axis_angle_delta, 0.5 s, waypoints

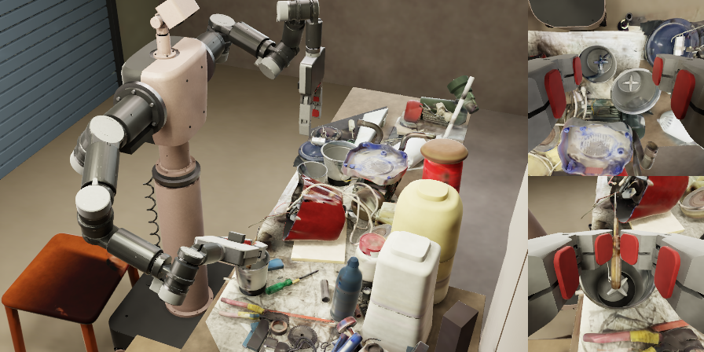R 387 -270 137, 5 81 -58, 100 -6 0, 11. L 390 278 254, -1 6 -100, 6 100 6, 100. Camera 883 -1532 1310, -29 77 -56, 94 35 0

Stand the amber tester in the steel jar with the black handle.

right position: -0.1 -0.5 -1.3; rotation: 1.00 0.01 -0.01 4.5; gripper: 2.3
left rotation: -0.37 0.17 -0.91 0.1; gripper: 10.0
